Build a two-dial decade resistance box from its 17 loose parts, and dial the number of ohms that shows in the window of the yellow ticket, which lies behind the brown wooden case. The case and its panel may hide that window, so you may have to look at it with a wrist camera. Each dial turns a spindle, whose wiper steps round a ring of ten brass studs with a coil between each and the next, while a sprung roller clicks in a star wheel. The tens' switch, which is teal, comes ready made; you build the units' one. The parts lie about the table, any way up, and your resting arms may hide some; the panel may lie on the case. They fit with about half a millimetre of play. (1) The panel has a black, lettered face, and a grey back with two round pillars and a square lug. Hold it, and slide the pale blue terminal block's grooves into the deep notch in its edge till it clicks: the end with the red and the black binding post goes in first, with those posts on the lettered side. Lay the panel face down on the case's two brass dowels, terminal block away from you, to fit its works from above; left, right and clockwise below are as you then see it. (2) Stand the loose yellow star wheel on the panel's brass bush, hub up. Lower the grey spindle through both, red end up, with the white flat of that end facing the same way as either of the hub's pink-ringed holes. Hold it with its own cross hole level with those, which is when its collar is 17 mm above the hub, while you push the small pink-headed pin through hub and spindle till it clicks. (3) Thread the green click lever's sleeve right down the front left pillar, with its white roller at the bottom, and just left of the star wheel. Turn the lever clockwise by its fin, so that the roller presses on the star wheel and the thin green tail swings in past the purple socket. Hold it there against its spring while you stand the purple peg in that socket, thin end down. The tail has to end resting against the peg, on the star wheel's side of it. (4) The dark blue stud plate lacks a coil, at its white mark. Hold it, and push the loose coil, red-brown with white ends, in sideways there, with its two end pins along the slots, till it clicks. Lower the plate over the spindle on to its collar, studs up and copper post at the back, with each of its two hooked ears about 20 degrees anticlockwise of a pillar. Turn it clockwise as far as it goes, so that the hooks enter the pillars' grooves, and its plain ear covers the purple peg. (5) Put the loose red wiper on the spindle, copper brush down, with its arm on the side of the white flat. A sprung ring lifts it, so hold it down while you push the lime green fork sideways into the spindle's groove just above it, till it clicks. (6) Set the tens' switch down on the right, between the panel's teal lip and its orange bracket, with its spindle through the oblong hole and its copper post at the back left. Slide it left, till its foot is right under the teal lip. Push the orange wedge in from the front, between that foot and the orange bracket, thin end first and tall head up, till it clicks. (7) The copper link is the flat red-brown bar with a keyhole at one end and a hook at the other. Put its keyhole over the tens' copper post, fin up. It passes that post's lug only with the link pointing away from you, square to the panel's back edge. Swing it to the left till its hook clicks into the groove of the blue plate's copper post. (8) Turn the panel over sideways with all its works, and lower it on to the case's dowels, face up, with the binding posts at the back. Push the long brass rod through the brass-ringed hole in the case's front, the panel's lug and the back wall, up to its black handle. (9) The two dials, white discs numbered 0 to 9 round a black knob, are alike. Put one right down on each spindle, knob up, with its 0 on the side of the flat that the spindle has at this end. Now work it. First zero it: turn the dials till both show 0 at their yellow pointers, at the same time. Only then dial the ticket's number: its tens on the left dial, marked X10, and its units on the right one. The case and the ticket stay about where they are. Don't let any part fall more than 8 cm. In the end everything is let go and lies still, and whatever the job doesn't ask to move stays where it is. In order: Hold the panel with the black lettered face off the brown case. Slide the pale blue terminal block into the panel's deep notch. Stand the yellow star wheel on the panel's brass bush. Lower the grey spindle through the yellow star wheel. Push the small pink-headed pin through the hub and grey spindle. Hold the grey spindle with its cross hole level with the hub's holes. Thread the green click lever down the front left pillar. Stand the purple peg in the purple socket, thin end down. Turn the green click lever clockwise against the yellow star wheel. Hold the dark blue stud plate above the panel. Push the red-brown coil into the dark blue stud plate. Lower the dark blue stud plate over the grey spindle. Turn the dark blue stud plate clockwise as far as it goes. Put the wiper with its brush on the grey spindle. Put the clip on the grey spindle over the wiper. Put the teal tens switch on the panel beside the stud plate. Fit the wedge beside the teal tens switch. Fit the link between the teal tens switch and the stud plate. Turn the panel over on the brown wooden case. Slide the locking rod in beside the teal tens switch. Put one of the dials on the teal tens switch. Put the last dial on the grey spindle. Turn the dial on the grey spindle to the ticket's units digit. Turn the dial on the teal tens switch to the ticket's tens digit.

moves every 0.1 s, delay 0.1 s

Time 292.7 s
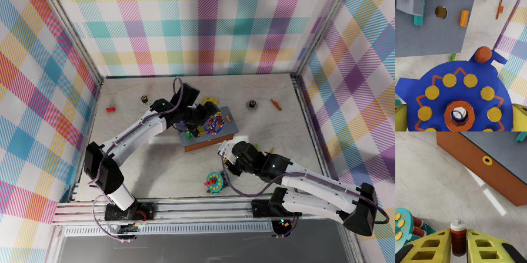C560 R528705339455575548557483580012 L515683366567571522558432545084

R484442524521498512490 L490525493486488516490
R485443523521498512490 L488526493486488517490
R488448520518499511490 L489525494488490516490
R489448519518499511490 L489524493489491516490
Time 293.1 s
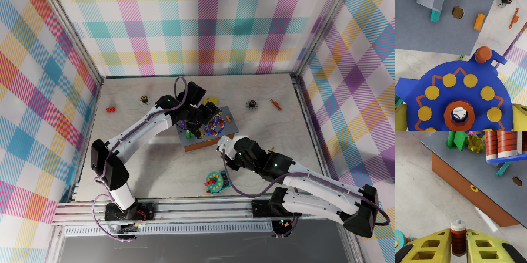C560 R525697343449565556556475579012 L515684365559578520558442557084

R489449519517500511490 L487525492489491516490
R490452517516500510490 L488523493491492515490
R490458518514500510490 L488522493491492514490
R490465519512500509490 L488522493492493514490
